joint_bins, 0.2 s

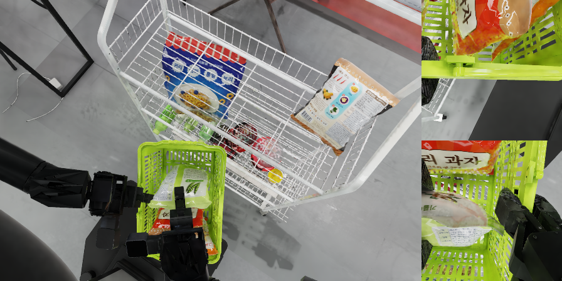R joints -42 -43 122 -122 26 60 0, 200 -51 -77, 42 42 -80, 66 47 59, 48. L joints -18 39 -90 -107 -73 23 -57, 143 40 -133, 14 -18 -97, -37 90 -22, 7. Camera 191 -163 749, 24 15 -96, 52 -85 0

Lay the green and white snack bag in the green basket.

128 128 128 129 128 128 128 113 128 128 128 128 128 128 128 0
